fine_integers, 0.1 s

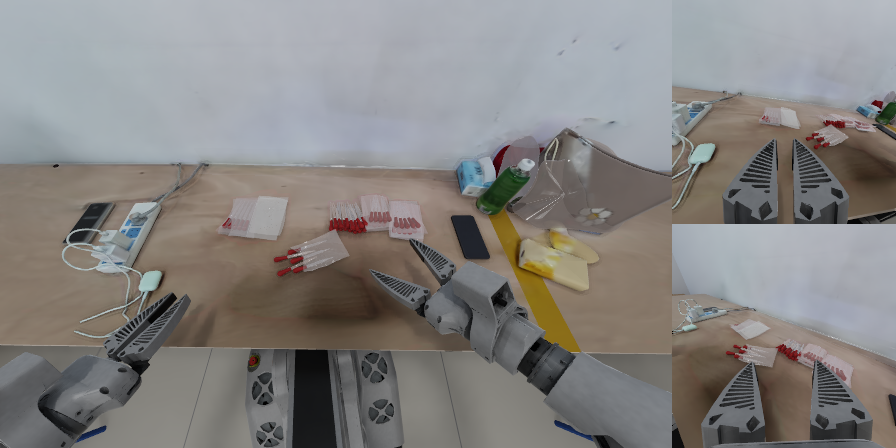R 249 -220 143, 81 37 -45, 45 -89 8, 103. L 234 228 134, 85 -36 -39, -31 -93 18, 27. Base. Camera 79 -75 566, 55 -7 -83, -16 -99 -2
24911,-22009,14324,-24459,-6473,-15358,10271,23450,22823,13390,23692,-2392,14987,2744,0,0,0

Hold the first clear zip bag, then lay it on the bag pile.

26589,-20212,13128,-23458,-8843,-14142,10376,24375,20952,12251,23091,-4951,14139,2796,-7,20,-3
